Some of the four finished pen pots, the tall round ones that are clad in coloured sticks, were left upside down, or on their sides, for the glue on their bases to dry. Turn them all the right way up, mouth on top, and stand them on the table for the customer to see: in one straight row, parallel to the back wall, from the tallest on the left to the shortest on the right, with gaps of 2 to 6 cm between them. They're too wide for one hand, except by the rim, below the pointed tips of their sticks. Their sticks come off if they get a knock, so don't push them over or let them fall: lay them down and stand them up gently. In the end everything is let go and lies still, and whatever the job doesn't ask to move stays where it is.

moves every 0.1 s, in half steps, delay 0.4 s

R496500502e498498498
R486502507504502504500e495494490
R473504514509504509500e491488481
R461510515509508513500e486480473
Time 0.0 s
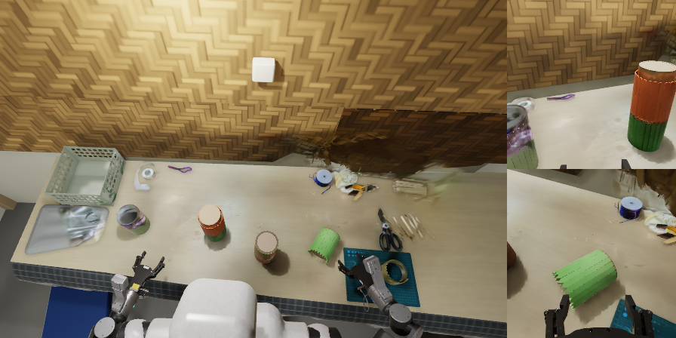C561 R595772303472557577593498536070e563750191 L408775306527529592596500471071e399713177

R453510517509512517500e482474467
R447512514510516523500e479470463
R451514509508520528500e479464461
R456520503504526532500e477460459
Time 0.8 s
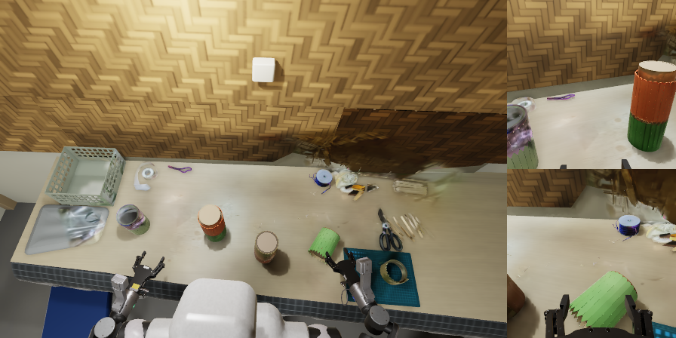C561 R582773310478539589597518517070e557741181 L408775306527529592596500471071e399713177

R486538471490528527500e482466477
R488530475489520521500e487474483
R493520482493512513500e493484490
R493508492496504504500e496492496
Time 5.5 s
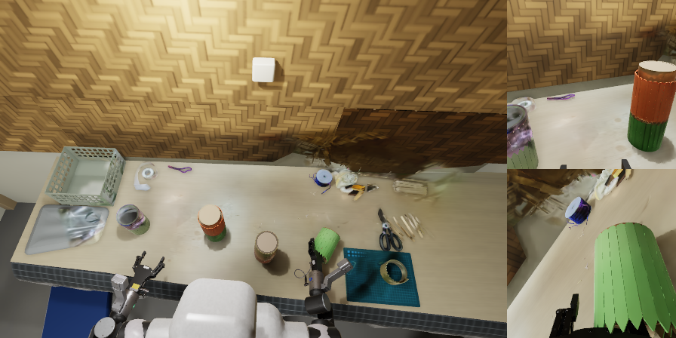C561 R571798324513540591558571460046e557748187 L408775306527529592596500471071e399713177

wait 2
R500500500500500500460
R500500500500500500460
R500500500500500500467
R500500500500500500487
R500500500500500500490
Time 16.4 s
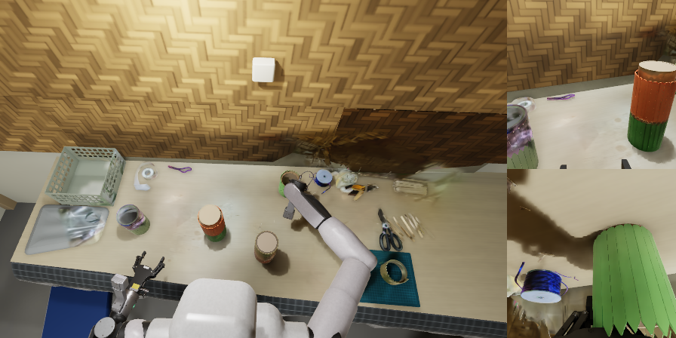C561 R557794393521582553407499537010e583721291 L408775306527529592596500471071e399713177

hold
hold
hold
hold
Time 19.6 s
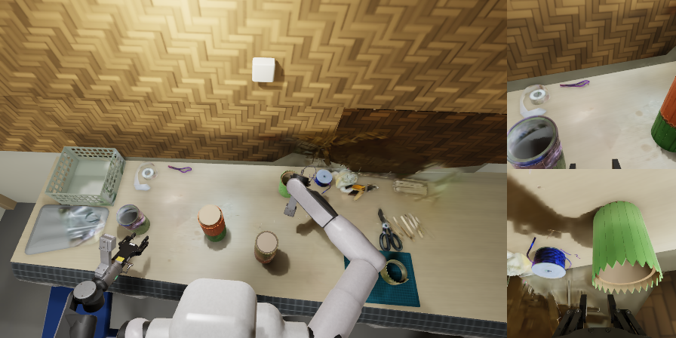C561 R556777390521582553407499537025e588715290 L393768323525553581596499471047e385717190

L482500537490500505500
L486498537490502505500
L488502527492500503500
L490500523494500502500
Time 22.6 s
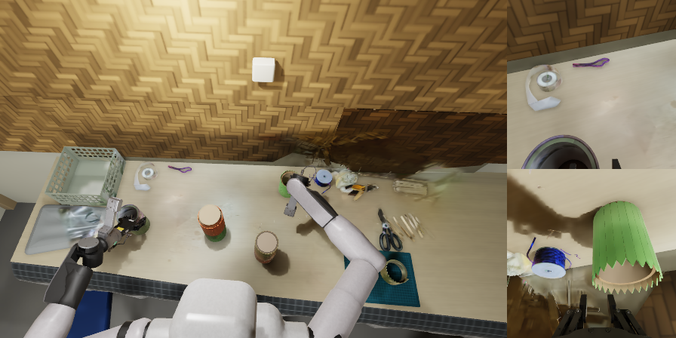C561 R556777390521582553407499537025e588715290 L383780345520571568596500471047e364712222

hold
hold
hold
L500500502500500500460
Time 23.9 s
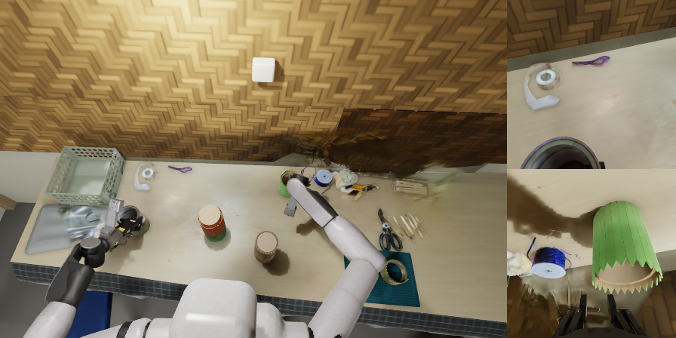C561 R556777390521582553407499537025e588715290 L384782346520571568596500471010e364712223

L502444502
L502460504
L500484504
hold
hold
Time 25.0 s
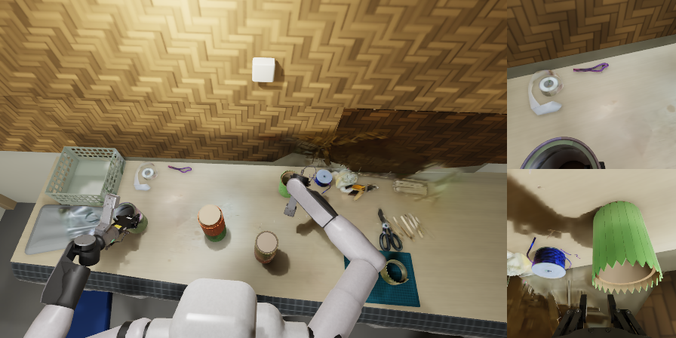C561 R556777390521582553407499537025e588715290 L384774346520571567596500471010e365713221

L542498523502502494491e500520524
L550494527501504492491e500522528
L558490530501506492491e500522534
L562488534501508492491e501522538
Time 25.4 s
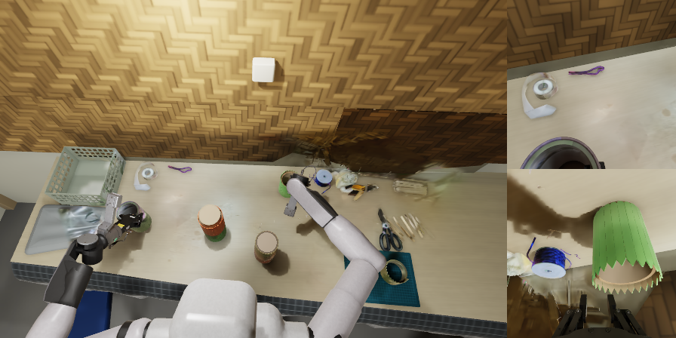C561 R556777390521582553407499537025e588715290 L387774347523570568596497471010e365715223

L566486534502508494491e501520542
L566482534504508494491e501516544
L570478533504510496491e501512546
L570476533502512498491e501508550
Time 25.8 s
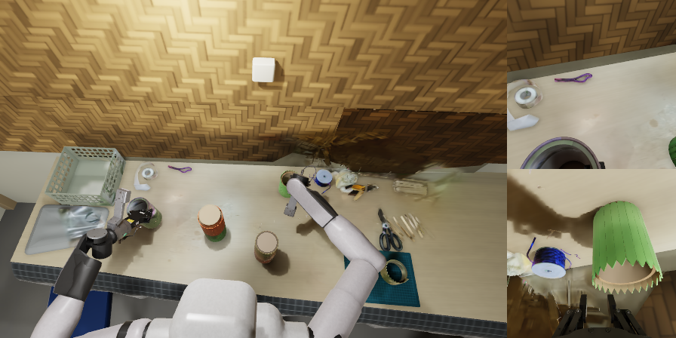C561 R556777390521582553407499537025e588715290 L398774352529568567594492468010e365719228

L568472531502512500491e502504552
L562470530502512502491e501498550
L558470526502512502491e501494550
L552470525502510504491e501490548
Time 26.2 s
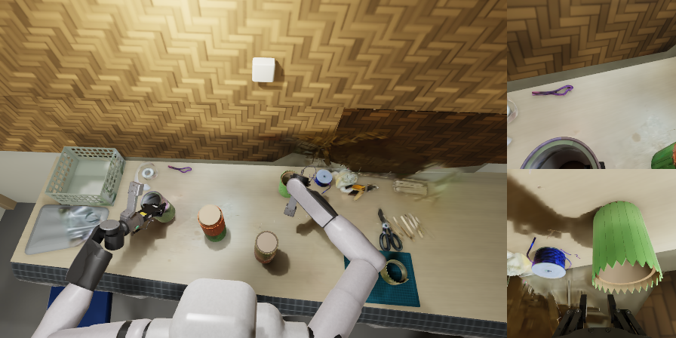C561 R556777390521582553407499537025e588715290 L413771359537567565591488461010e366722238

L544472521502510506491e501486544
L537474520503510508491e501482542
L529474518503508510491e501480538
L523476514503506510491e500480534
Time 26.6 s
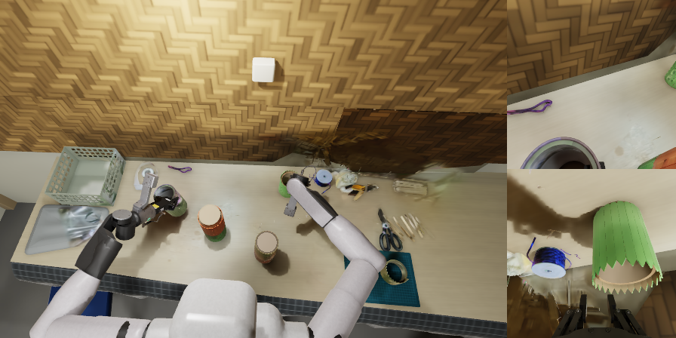C561 R556777390521582553407499537025e588715290 L425767364541567562588489454010e366722248

L519476513503506508491e500480528
L515480511503506508491e500480524
L509482509503504508491e499482520
L503486508501502508491e501484516
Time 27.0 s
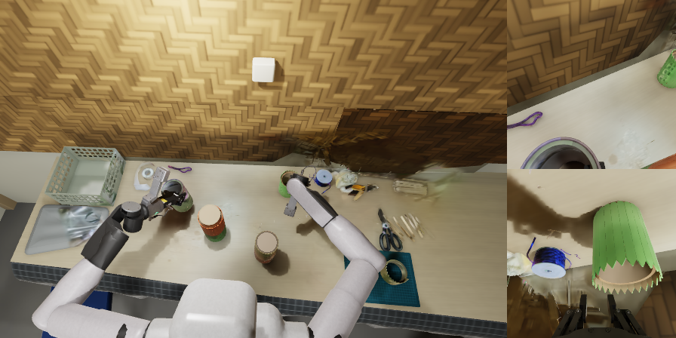C561 R556777390521582553407499537025e588715290 L432763366541569560586493449010e366719255

L500490506e501488512
L500492506e500492506
L498498504e500496502
L496498502
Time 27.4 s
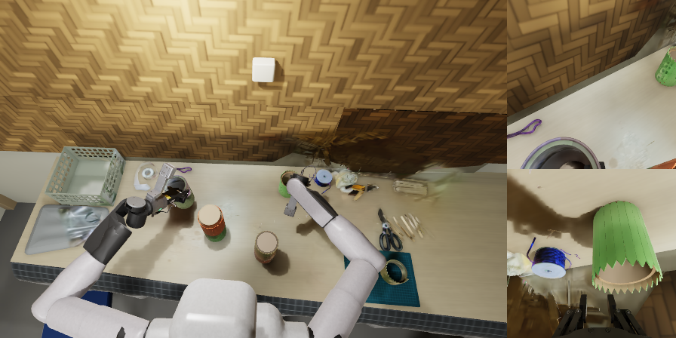C561 R556777390521582553407499537025e588715290 L435760368540570559584498446010e366716260

L496498502
hold
hold
hold
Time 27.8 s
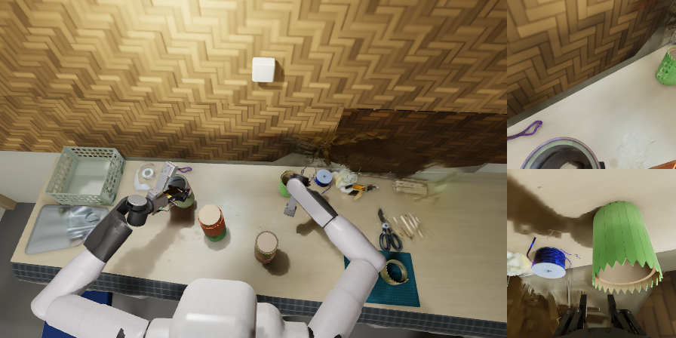C561 R556777390521582553407499537025e588715290 L435759368539571559584499446010e366714261

L522502504500502502491
L545502511
L571500513500504498491
L575502515500506498491
L577502517500506498491
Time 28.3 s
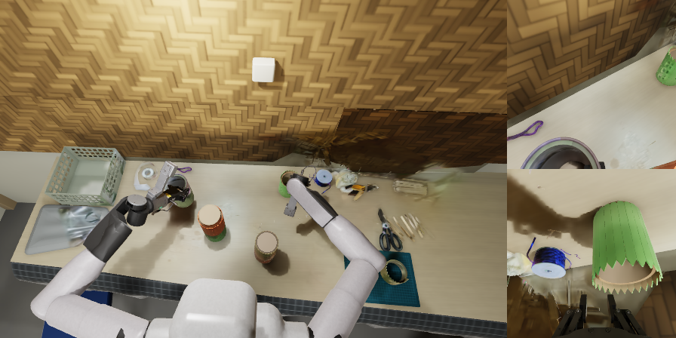C561 R556777390521582553407499537025e588715290 L435759369538571559584500446010e367715262

L551502513
L555502510500504500491e522504535
L563506514500504500491e529504542
L579504515502506498491
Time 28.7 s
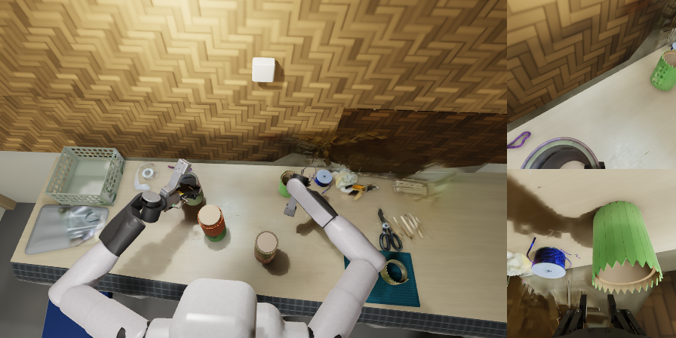C561 R556777390521582553407499537025e588715290 L447759372539571558583500444010e372720270

L551504511
L553506508500504500491
L561508516
L579510515500506500491e543502547
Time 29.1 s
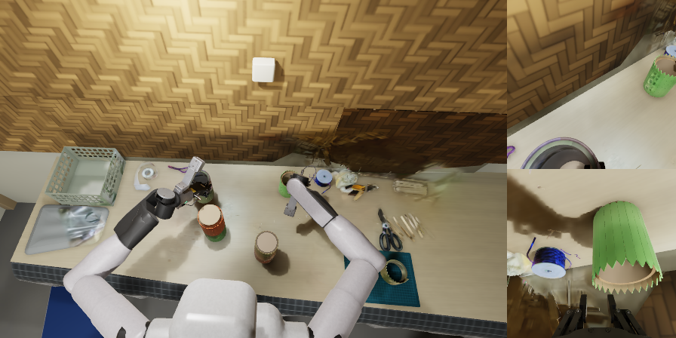C561 R556777390521582553407499537025e588715290 L461761375541571558582500442010e379724278

L553506508e524490532
L547506511500504500491
L559512516
L577514515500506500491
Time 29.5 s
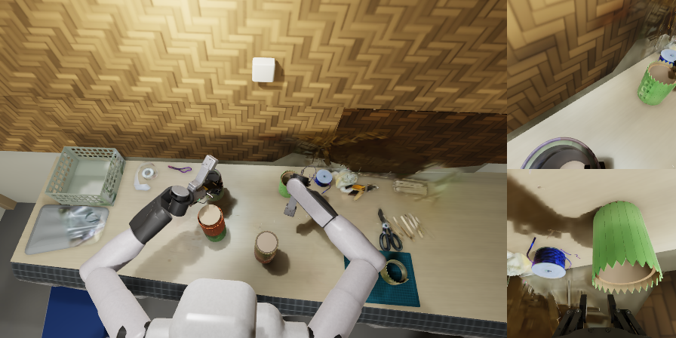C561 R556777390521582553407499537025e588715290 L471762377542571557581500441010e385726284

L553508508
L551508509
L561516514500502500491e542494529
L577518513500506498491e552492535
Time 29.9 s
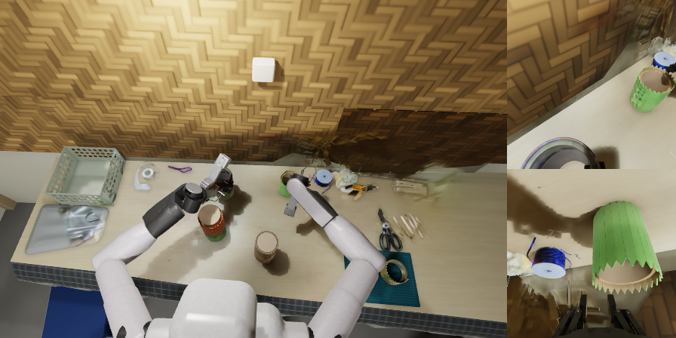C561 R556777390521582553407499537025e588715290 L481764380543571556579500439010e392726291

L547510511
L547514509
L561520514500504500491
L575524511500506500491
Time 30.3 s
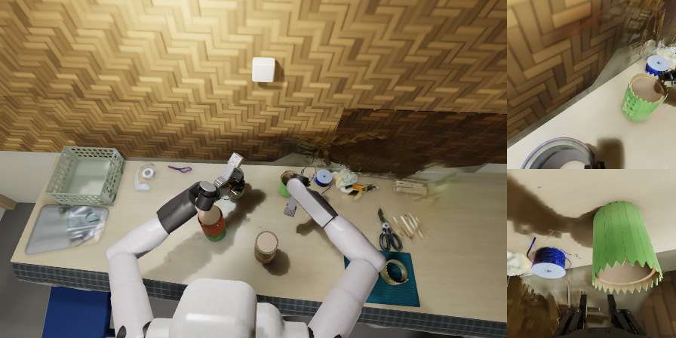C561 R556777390521582553407499537025e588715290 L493767383544571555578500438010e401727296

L549514509
L547518507500504500491
L551520511
L553522506
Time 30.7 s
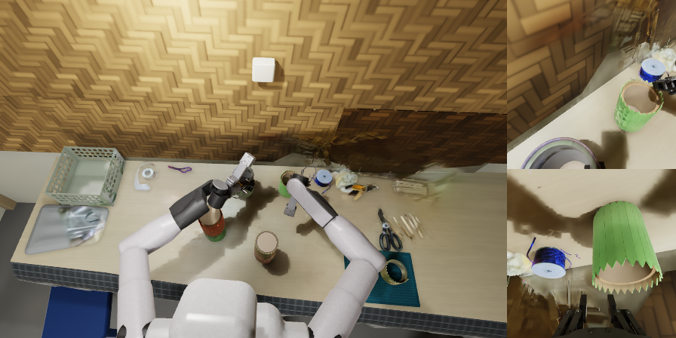C561 R556777390521582553407499537025e588715290 L504771385545571554577500436010e410727301

L543518507500504500491
L532514506
L526510504
L524508502
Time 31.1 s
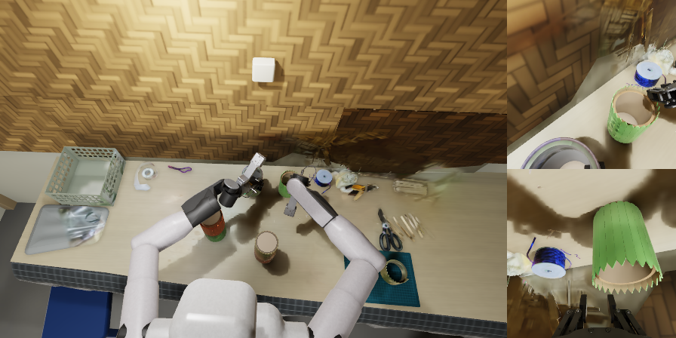C561 R556777390521582553407499537025e588715290 L513775388546571554576500435010e419727303

L520508501
L516506501
L516506501
L516506501
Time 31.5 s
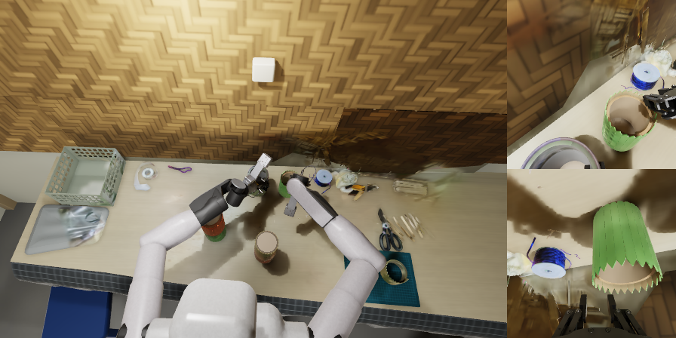C561 R556777390521582553407499537025e588715290 L519778389547571553575500434010e425727304

L516504499
L514504499
L510502499
L506500500
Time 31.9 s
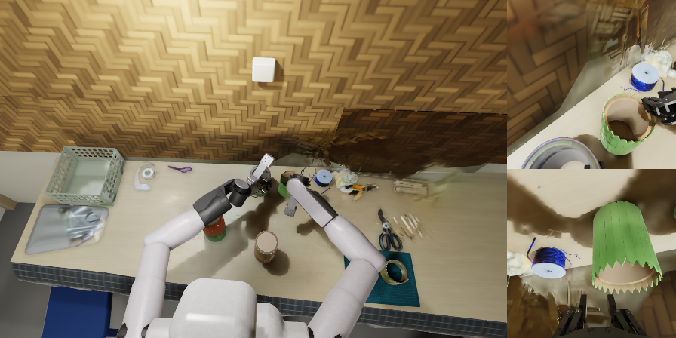C561 R556777390521582553407499537025e588715290 L522780390547571553575500434010e428727305

L504498500
L506498498
L506498498
L506498498
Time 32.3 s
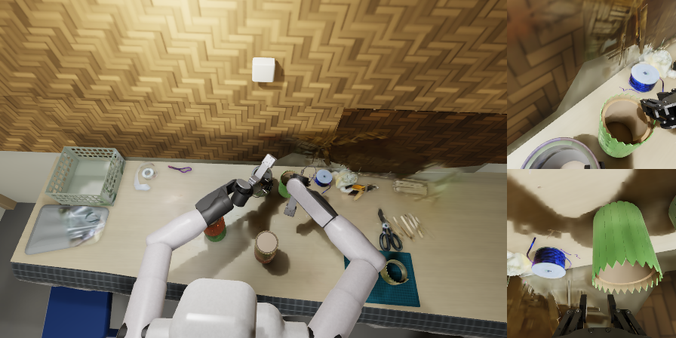C561 R556777390521582553407499537025e588715290 L523780390547571553575500434010e429727305

hold
hold
hold
hold
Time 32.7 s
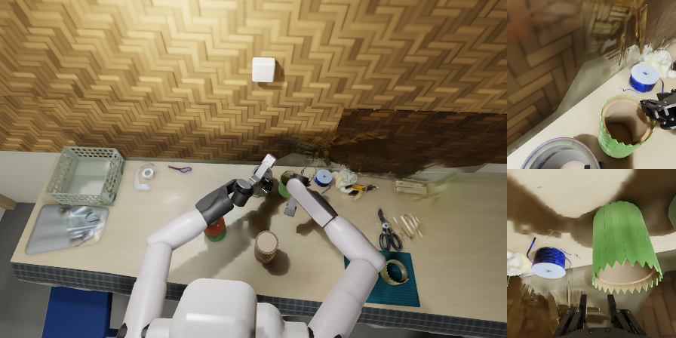C561 R556777390521582553407499537025e588715290 L523780390547571553575500434010e430727305

L500502500
L500506500
L500510500
L500514498
L498516498
L498518498
L498516498
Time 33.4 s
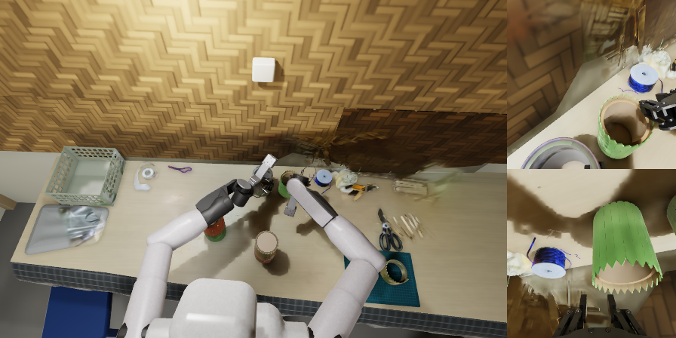C561 R556777390521582553407499537025e588715290 L524781390547570553575500433010e430727305

L500500500
L500500500500500500491
hold
hold
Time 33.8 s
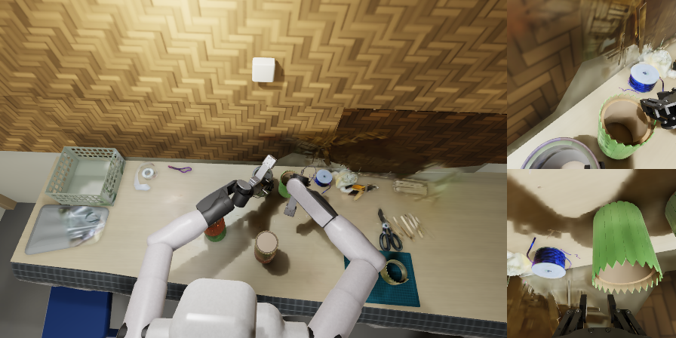C561 R556777390521582553407499537025e588715290 L524782390547570553574501433010e430728305

L498504498500500500517
L498504498500500500517
L498504498500500500513
L498504498
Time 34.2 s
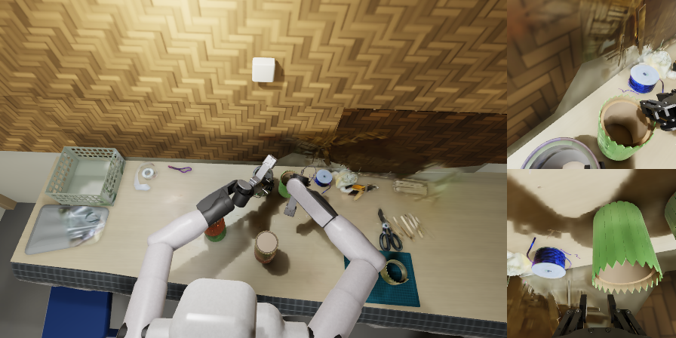C561 R556777390521582553407499537025e588715290 L524781390547570554574501433010e430728305

hold
hold
hold
L494468494
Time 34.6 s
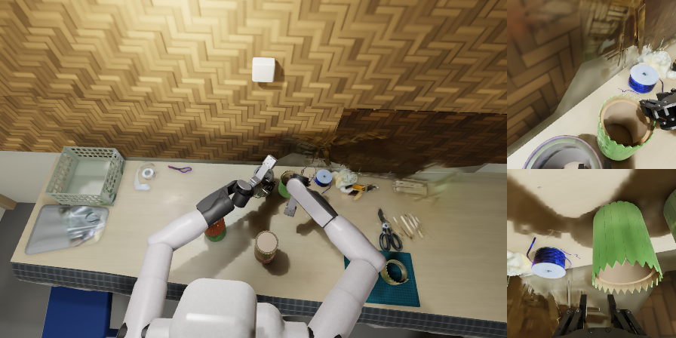C561 R556777390521582553407499537025e588715290 L524782390548570554574501433025e430728305

L489434491
L491408493
L491406493
L496442496
L500476502
hold
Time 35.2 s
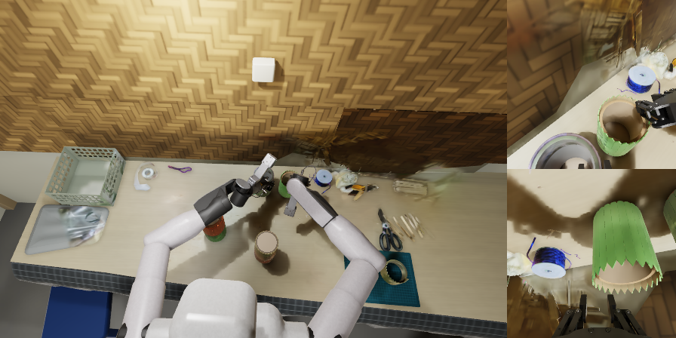C561 R556777390521582553407499537025e588715290 L522772388547571553575501433025e427726305

hold
R495502490503500510483 L495492490508504503540
R493504480507500518483 L491488483517508507540
R496508474507498520490 L490490475519508509532
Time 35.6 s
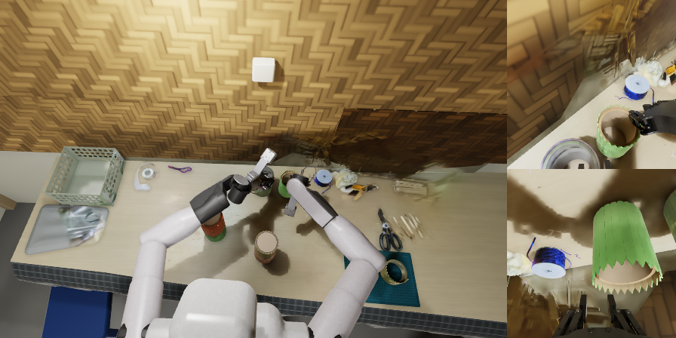C561 R556777390521582553407499537025e588715289 L522766387547570554574501433025e425724306

R497508480503498512500 L493496482511506507513
R499506482503500512500 L495498480510506505500
R491506479505500518500 L489494479517508507500
R496510472505500518500 L488496471519510509500
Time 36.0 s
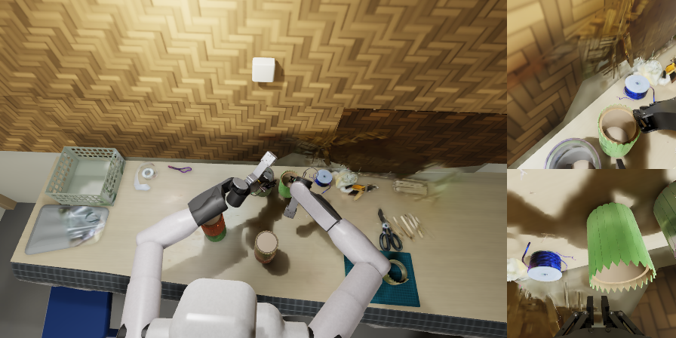C561 R555777388514581556407490537008e591716286 L520763386547567558572509431061e422725305

R497508478503498514500 L491500479513506507500
R497506480503498514500 L493500478513506507500
R497506478505500516500 L490498475515506507500
R496508474505500518500 L488500471515508507500
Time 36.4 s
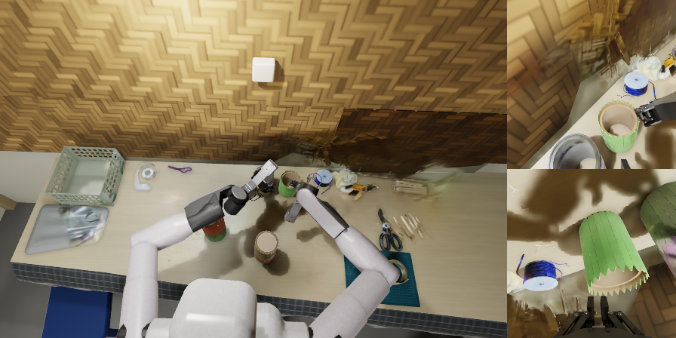C561 R554778384503580560409477535007e597716279 L518762381546562563567522429069e416725304

R496508476503498516500 L490502475515508507500
R498508476503500514500 L488502475515506507500
R496508476505500514500 L488504473515508507500
R494508474505498516500 L488504471515508507500
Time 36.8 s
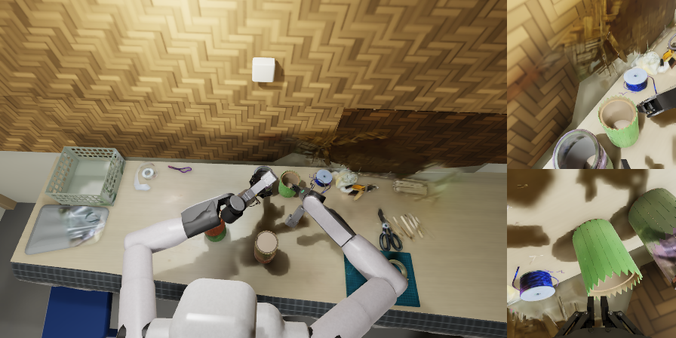C561 R552779380494578563412466533007e601716273 L516761377546558567563532429069e411725302

R496508474503498516500 L488504471513506507500
R498508474503500516500 L490504471513508507500
R496508474503500516500 L488506473515508507500
R496510474503500514500 L486506473515506507500
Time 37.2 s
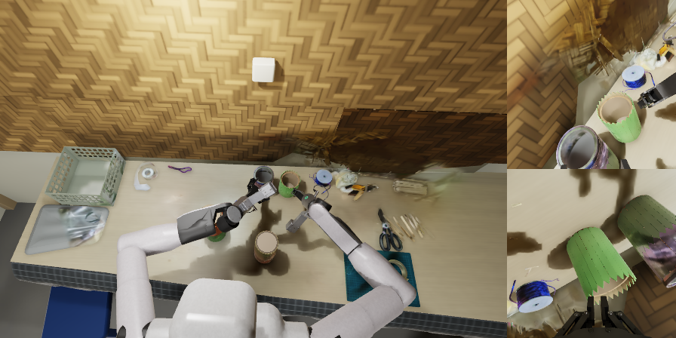C561 R551779376486574565416457531007e605716267 L513760373547553571558542431069e407725300

R496508476505500514500 L488506471515506507500
R499506482503500510500 L493506478508506505500
R501508480501500510500 L491508479506506506500
R495506480503498514500 L488504477512506505500
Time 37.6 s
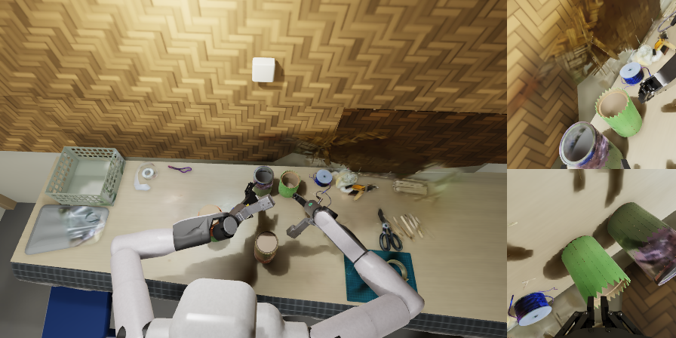C561 R550780371476570568422445529007e608715261 L510761367547546575552554434069e402725298

R496508476503498514500 L488506473515506507500
R496510474503500514500 L488510471513506507500
R499510480503500510500 L493508478508506505500
R499512478503500510500 L491508481508506505500
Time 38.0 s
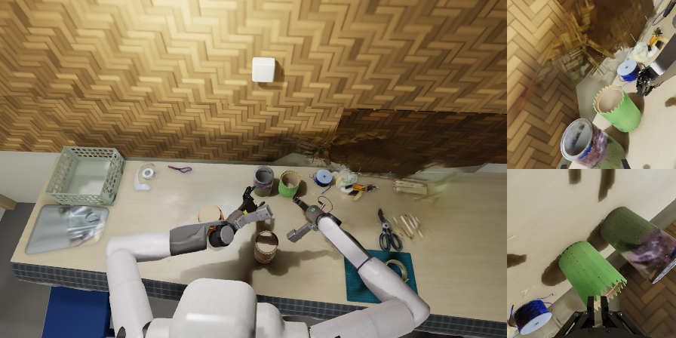C561 R549781368469565570427437526007e610713256 L508761363549542577547561437069e398724297

R496508476503500514500 L488506477512506505500
R496512472501498514500 L488508473513506507500
R496512474503498514500 L488512471513506507500
R499510480503500510500 L491508479508504505500
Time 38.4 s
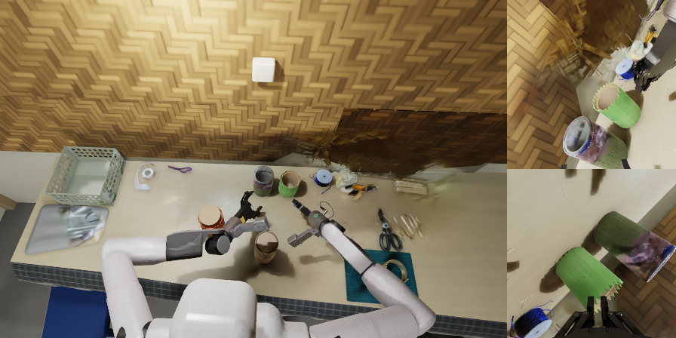C561 R549781364463559572433430524007e611712252 L506762358550538578542569440069e395724295

R499512478501500510500 L491512479508506505500
R494508476503500514500 L490508477512506505500
R496512474503500514500 L486512475513506507500
R496514472503498514500 L488512473513506507500
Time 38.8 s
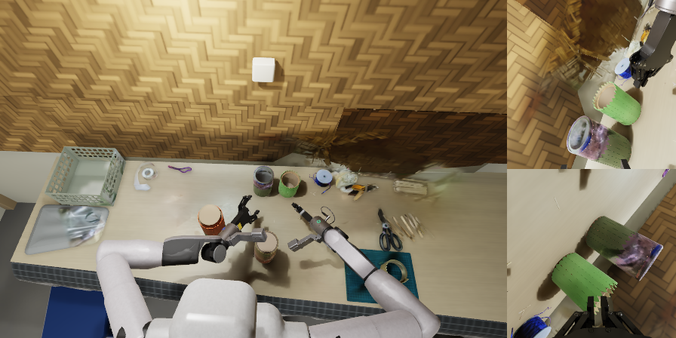C561 R548782361458554573439424521007e612711249 L504763354551533579537575445069e393723293

R499512480501500510500 L491512479508504505500
R503512480501500510500 L493512478508506505500
R497506478503500514500 L490510477513506507500
R500514474503500514500 L486512475515506507500
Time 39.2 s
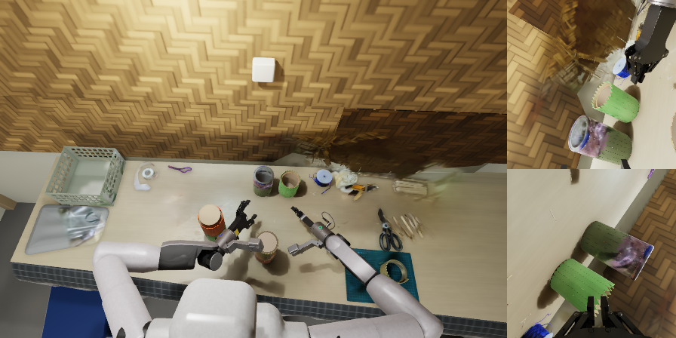C561 R546782356451546574448416517007e613710247 L502764349553527580531582452069e390723292

R498514474503500514500 L488514473515508507500
R503514482501500508500 L491514481506504506500
R501510482501500510500 L491514483508504505500
R499508478503500514500 L490510477515506507500
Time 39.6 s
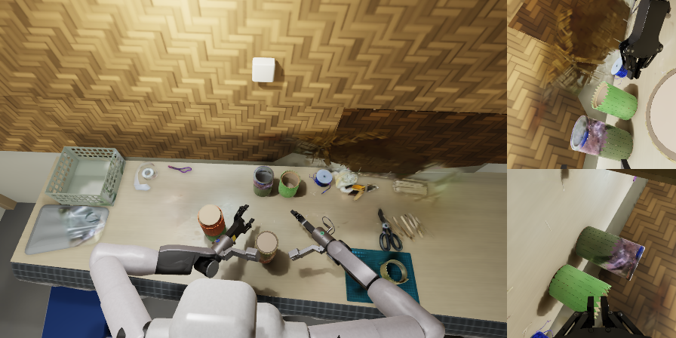C561 R545782353448540575455412515007e613710245 L500765345555522580526587458069e389722291

R498514472503500514500 L486520475513506509500
R496514474503498514500 L486520477513506509500
R497510484501498508500 L491514487508504505500
R499510482501500510500 L491514487508504505500
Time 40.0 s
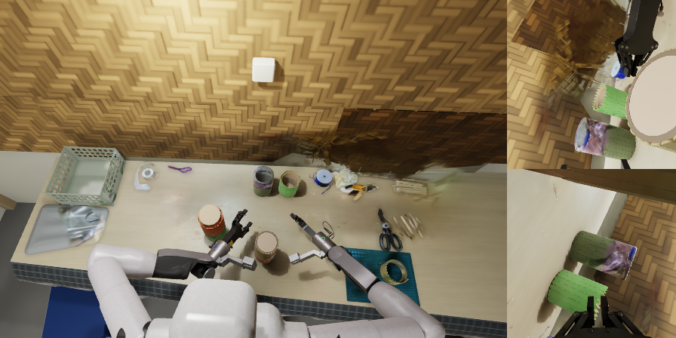C561 R545783349444533576463408512007e613710245 L498766341558517580521591465069e388722290

R497506478503500516500 L491514481515506507500
R496516472503500516500 L486522477515506509500
R494514476503500516500 L489522479513506509500
R494514474503498516500 L489520479515506509500
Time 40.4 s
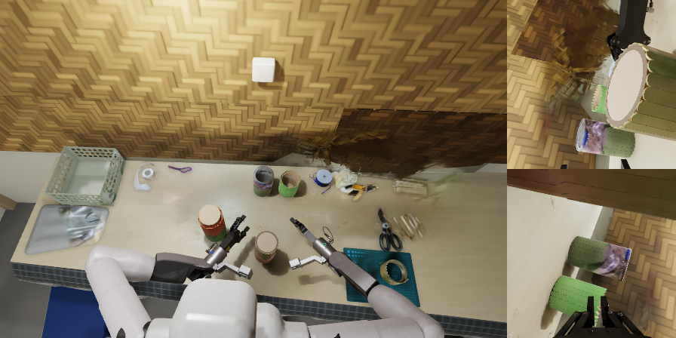C561 R544784345441526576471405509007e613711244 L497769337560513579516595473069e387722289

R494512472503498518500 L489520479517506509500
R496514472503498518500 L490524477515508509500
R495512478503500514500 L495518480513506507500
R494512476501500508500 L495520482508504505500e495516486
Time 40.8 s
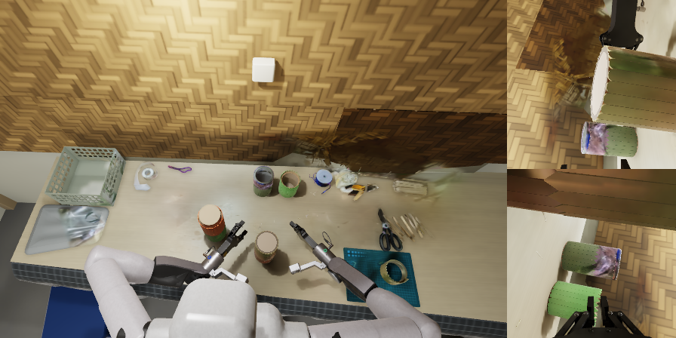C561 R543784341437514577484401505007e612715244 L494771332564506577509598485069e387723288

R494510472501500508500 L497522480506504506500e495518482
R494510470501500508500 L491526483506502506500
R494512472501500508500 L491524483508502503500
R494510474501498508500e495516488 L493524480506504504500
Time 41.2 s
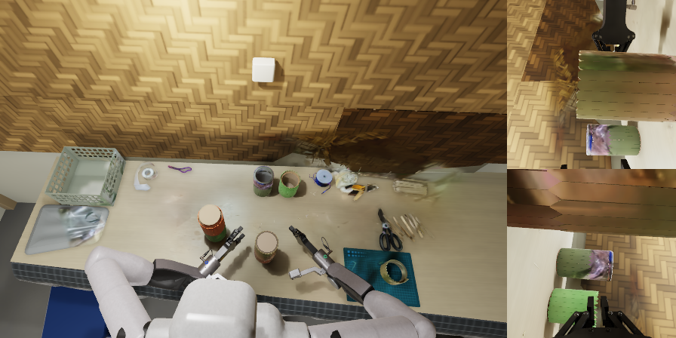C561 R542785336436505577494400502007e611718245 L493774328567502574504600494069e387724287

R497510482e497514490 L497518486
R499508484 L501516492
R497506482 L506518494e501520486
R495504480 L508520493e501522486
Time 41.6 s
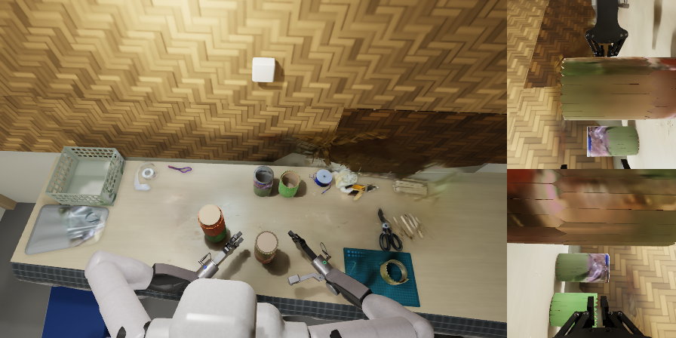C561 R541786331435500576500400500007e611719244 L491778324569500573501600499069e386727285

R495506480 L502520498
R495506480 L504516496
R495506482 L506512496
R495504484 L504512498
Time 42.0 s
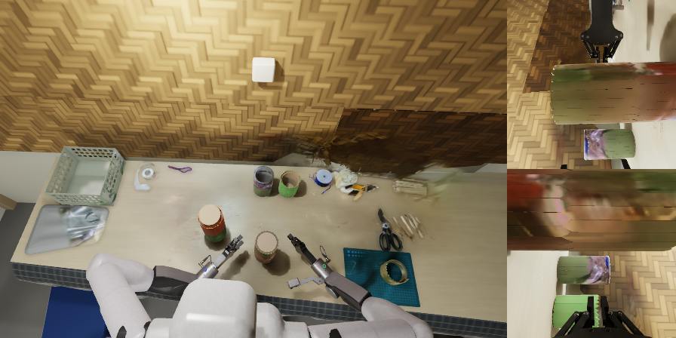C561 R541787328435500576500400500007e610720243 L492781323569500572500600500069e387730284

R497504486 L504512498
R497504486 L504510498
R497504488 L504508498
R497502488 L504508498
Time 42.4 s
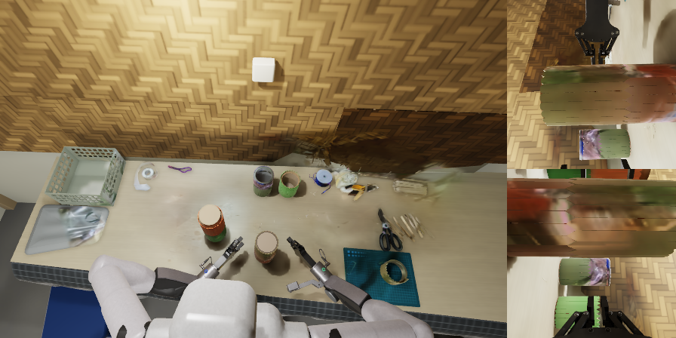C561 R540788326435500576500400500007e610720242 L492784322569500572500600500069e388732283

R497502488 L504510498
R497504488 L504510498
R497504488 L504508498
R495504488 L504508498
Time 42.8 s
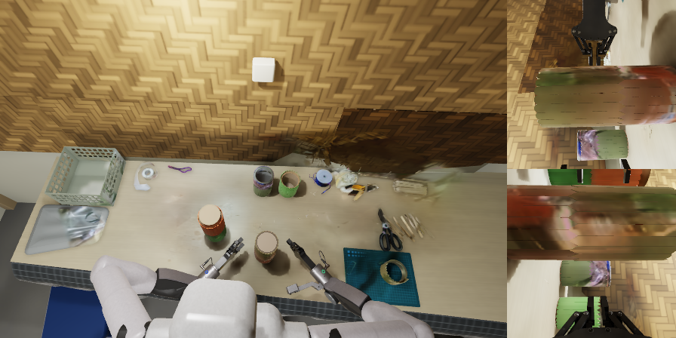C561 R540788324435500576500400500007e611720242 L493786321569500572500600500069e389733283

R495504488 L502508500
R497502488 L502510500
R497502488 L504510498
R497504488 L504508498
